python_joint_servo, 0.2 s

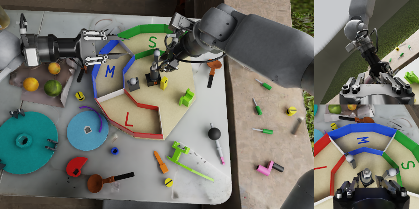R joints -118 -66 68 84 91 -20 -38, 564 -15 129, 12 49 -86, 97 -24 0, 36. L joints 148 24 -116 -95 -50 -27 41, 523 73 295, 22 -95 -23, -73 -1 -68, 35. Camera 122 -27 896, 37 1 -93, 4 -100 0
right.servo_j([-2.055, -1.144, 1.193, 1.460, 1.585, -0.355, -0.656])
right.gripper.move(0.036)
left.servo_j([2.591, 0.424, -2.017, -1.666, -0.865, -0.469, 0.717])
left.gripper.move(0.035)

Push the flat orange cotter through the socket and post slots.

right.servo_j([-1.981, -1.139, 1.205, 1.456, 1.595, -0.398, -0.721])
right.gripper.move(0.035)
